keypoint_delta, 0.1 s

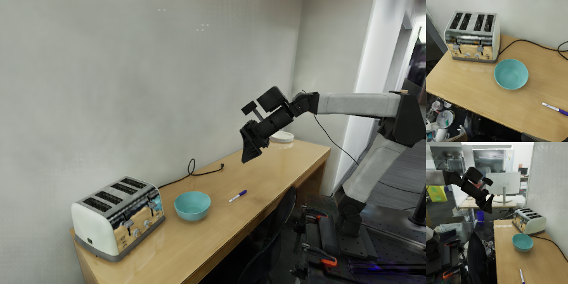R 121 299 673, -70 66 26, 36 1 93, 73. Camera 673, 0 34 94, 100 0 0

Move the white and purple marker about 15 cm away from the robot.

R487525512501505539536505521
